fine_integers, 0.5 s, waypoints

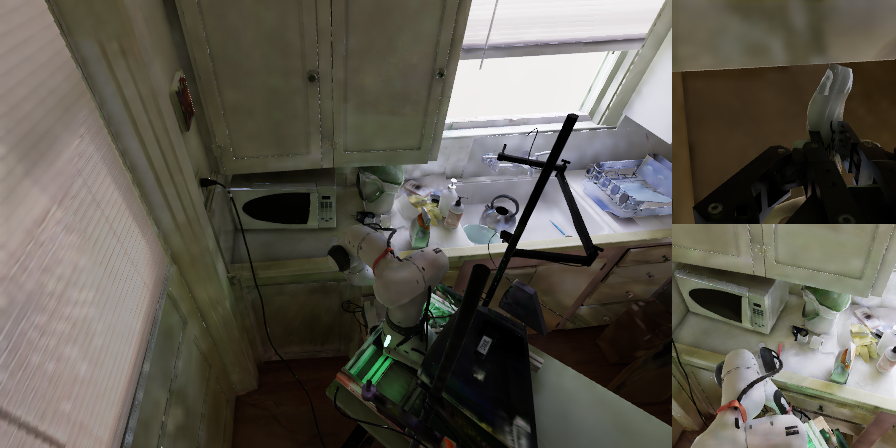R 181 -263 -420, 21 -62 -76, -79 -57 25, 19. Camera -270 655 1197, 48 -55 -69, -76 -65 0
18144,-26302,-41973,23160,-10611,6496,1862

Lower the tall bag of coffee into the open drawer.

18221,-26322,-41875,23160,-10611,6496,6000
